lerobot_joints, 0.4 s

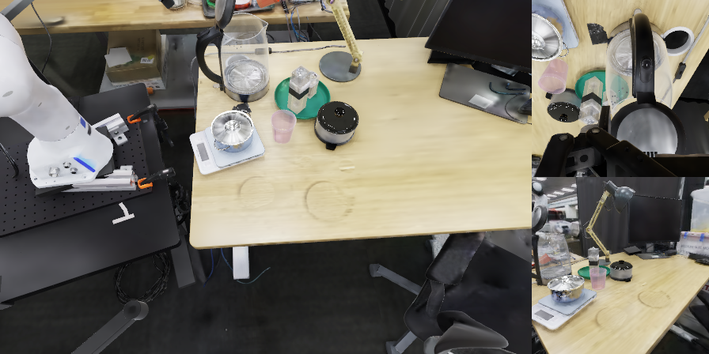R joints 11 -50 19 -165 -3 141 36, 361 141 333, 47 -8 -88, 16 99 -1, 89. Camera 332 -597 760, 15 42 -89, 94 -34 0
{"j1.pos": 10.6, "j2.pos": -49.6, "j3.pos": 18.9, "j4.pos": -164.6, "j5.pos": -2.5, "j6.pos": 141.0, "j7.pos": 36.0, "grip.pos": 100}

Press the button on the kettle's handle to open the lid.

{"done": true}
